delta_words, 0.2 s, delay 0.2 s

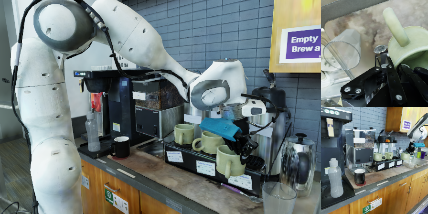R 270 316 665, 24 96 13, -49 0 87, 8. Camera 498, 0 19 98, 100 2 0

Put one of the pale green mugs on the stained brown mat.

R left 10 down 59 near 2 ccw 3 tipright 1 close 8
